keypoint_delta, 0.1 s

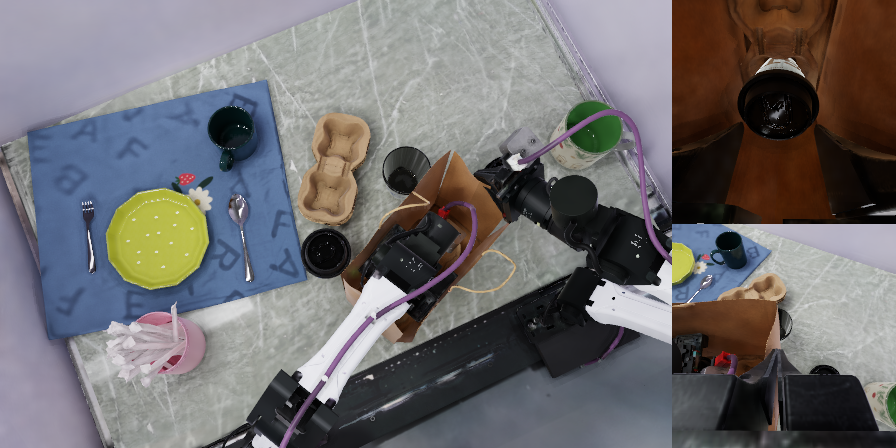R 214 1005 296, -67 38 64, 69 0 72, 3. L 93 1173 144, 12 98 14, 75 0 -66, 80. Camera 1309, -1 98 21, 100 1 0

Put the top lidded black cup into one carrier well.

R500500500503500504497500497 L499482500509498501504499508
